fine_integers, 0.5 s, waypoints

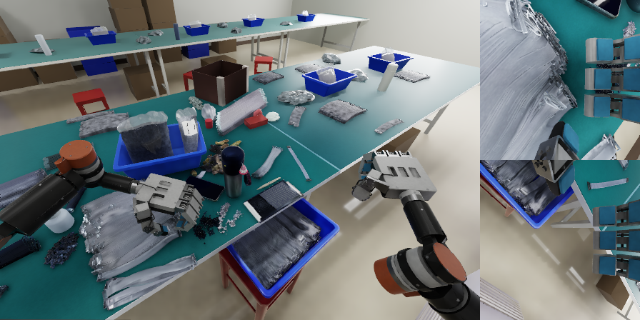R 561 -384 162, 15 -5 -99, -73 67 -14, 41, tips -99 -62 138, -102 -116 137, -76 -133 134, -50 -149 131. L 484 211 49, 0 9 -100, 39 -92 -9, 18, tips -99 69 133, -89 99 125, -63 114 123, -35 126 115. Base. Head 0 41. Camera 126 2 652, 75 0 -66, 0 -100 1
56089,-38374,16205,-12210,27610,-1583,4096,-9924,-6216,13804,-10200,-11554,13749,-7647,-13264,13439,-5038,-14905,13146,48360,21071,4892,-29890,-6021,-300,1821,-9945,6922,13327,-8887,9874,12450,-6317,11444,12319,-3539,12577,11457,0,0,0,6,7164

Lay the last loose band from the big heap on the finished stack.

56092,-38386,16200,-12218,27611,-1587,4308,-9926,-6265,13772,-10182,-11527,13736,-7624,-13227,13422,-4998,-14836,13113,48638,20318,4491,-29906,-6038,-186,1884,-9949,6924,13325,-8887,9873,12448,-6319,11447,12321,-3541,12581,11460,1,-4,-39,0,7169
